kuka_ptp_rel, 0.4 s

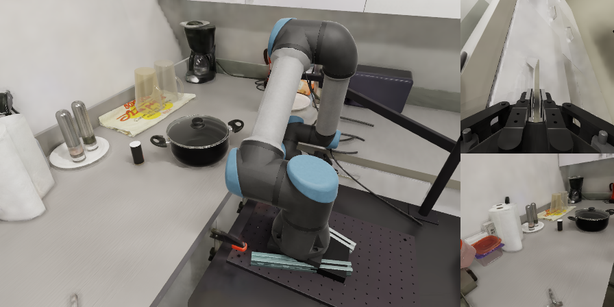R joints -268 -36 107 -24 -218 -87, 498 -42 -81, 44 -78 -45, -71 0 -70, 10. Camera -521 -38 675, 74 35 -58, 43 -91 0

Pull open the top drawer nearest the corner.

PTP_REL {A1 -1.70, A2 -2.32, A3 2.16, A4 3.53, A5 -4.35, A6 -2.14}
GRIP(0.0)
